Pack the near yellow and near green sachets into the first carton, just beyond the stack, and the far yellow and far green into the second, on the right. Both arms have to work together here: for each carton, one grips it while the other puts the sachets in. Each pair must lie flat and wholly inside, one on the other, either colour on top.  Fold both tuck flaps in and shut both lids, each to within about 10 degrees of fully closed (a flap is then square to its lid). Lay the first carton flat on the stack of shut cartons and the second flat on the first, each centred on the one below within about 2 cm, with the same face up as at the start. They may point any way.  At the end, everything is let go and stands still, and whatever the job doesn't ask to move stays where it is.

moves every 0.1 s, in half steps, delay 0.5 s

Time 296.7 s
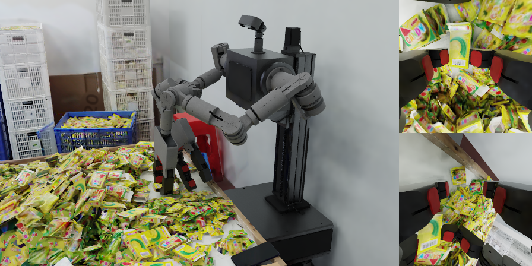C520 R493707653543578454553437444106e487634757 L454714648491598517532519407029e524624603

R486502499500548500500e543568543
R486502499500548500500e535558543
R488502499500546500500
R486502501500548500500
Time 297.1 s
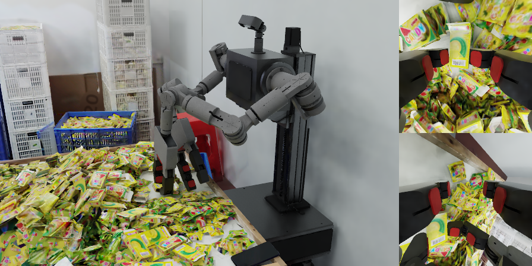C520 R491707651533577446542436435106e493645761 L454714648491598517532519407029e524624603

R486502503500548500500e539530521
R486500503500548500500e523522518
R484500505500548500500
R481502507500548500500
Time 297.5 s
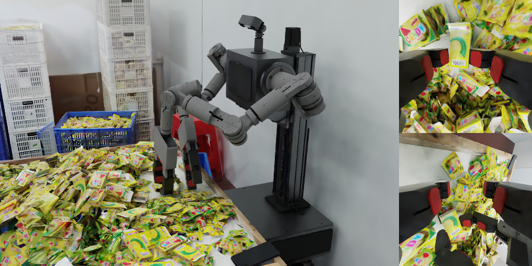C520 R488707651512577437516436425106e503658769 L454714648491598517532519407029e524624603

R490486505500526500500e464494502
R496472504e454486495
R500482502
R500496500
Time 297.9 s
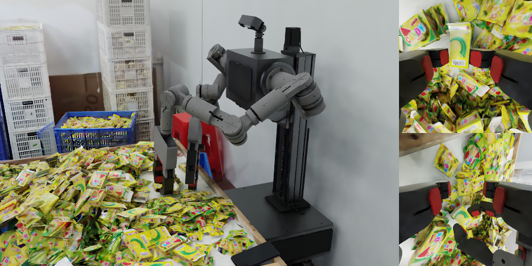C520 R485707651490577437488436424106e511663771 L454714648491598517532519407029e524624603

hold
hold
hold
hold
